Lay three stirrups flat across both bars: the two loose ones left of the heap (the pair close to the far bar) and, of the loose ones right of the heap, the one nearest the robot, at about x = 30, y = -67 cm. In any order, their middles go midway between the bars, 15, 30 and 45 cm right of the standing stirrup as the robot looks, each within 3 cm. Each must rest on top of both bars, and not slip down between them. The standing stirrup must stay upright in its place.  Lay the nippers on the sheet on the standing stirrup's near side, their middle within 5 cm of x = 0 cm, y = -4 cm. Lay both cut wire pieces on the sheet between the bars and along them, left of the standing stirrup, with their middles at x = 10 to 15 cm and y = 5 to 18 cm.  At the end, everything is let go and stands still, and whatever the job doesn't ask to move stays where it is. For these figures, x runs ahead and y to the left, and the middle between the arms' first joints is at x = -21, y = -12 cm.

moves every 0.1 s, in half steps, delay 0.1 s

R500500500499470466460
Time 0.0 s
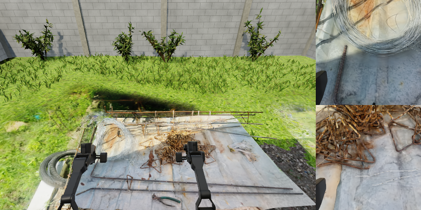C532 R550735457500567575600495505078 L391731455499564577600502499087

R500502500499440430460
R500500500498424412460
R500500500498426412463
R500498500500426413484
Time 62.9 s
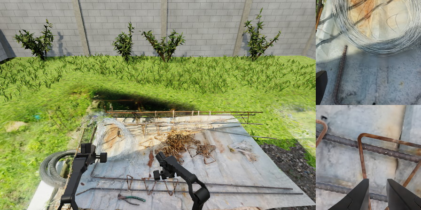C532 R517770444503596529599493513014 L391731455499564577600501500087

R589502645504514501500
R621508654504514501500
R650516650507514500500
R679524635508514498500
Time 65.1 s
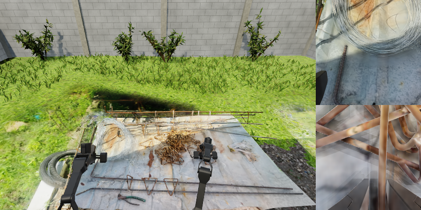C532 R599796500513592537599491489014 L391731455499564577600501500087

hold
hold
hold
R500500500501500498485
R500502500498500499485
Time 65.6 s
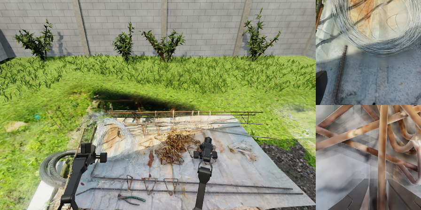C532 R599796500513592537599491488003 L391731455499564577600501500087

hold
hold
hold
hold
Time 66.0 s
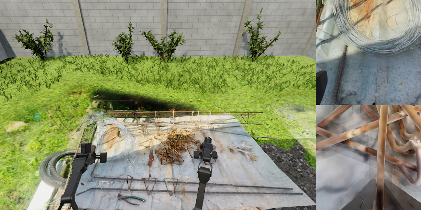C532 R599796500513592537599491488003 L391731455499564577600501500087

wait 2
R496472481
R488446461497504501497
R473438451496512499497
R460444452493518500497
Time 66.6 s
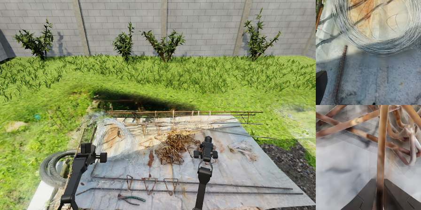C532 R597787494515593535598490485003 L391731455499564577600501500087

R453450452491520499497
R453448452491520499497
R471468471494512498497
R492490490
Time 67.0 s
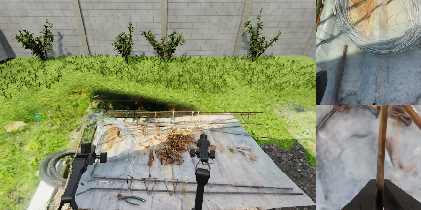C532 R588778486520594527596488473003 L391731455499564577600501500087

hold
hold
hold
hold
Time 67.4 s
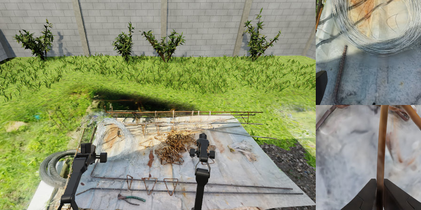C532 R589778486520594527596488474003 L391731455499564577600501500087

hold
R493500496
R477500487499502502497
R455500473498504503497
R437500458498508503497
R422502441496508502497
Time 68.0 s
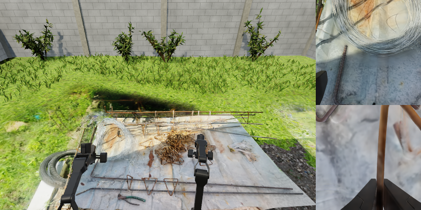C532 R581778481519595525595488472003 L391731455499564577600501500087

R415506429494510501497
R415510415494510501497
R417514404494510501497
R426518398496510499497
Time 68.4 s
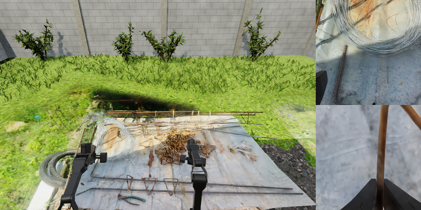C532 R564780464520596520593487466003 L391731455499564577600501500087

R439522397496510499497
R449524399497510498497
R462524408497510498497
R474524423498508496497
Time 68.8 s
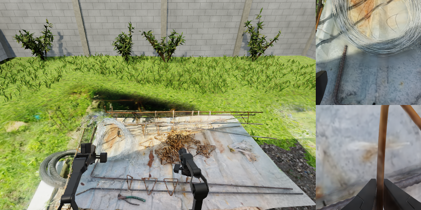C532 R553784442524596516590484460003 L391731455499564577600501500087

R484518441
R493512464
R497504486
hold
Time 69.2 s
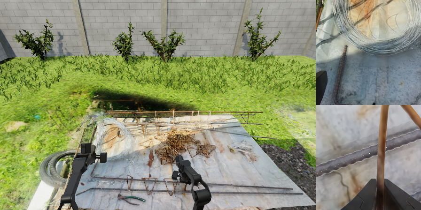C532 R551786436525596515590483459003 L391731455499564577600501500087

hold
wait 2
R499518502
R499550502
R501560498
